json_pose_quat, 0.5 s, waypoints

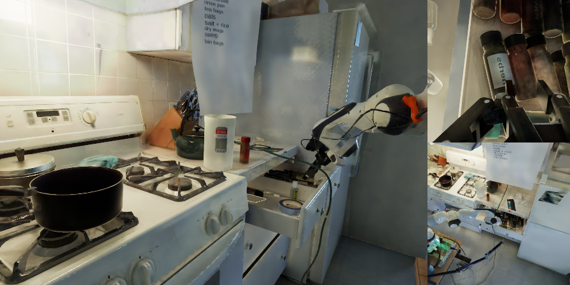R 565 -672 -84, 57 -12 -81, 8 -98 20, 33. Camera 248 643 317, 54 -82 -20, -83 -56 5
{"arm": {"position": [0.565, -0.672, -0.084], "rotation": [0.085, 0.950, 0.066, 0.294], "gripper": 0.033}}

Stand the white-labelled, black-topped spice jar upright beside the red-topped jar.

{"arm": {"position": [0.582, -0.652, -0.147], "rotation": [0.082, 0.956, 0.101, 0.263], "gripper": 0.032}}
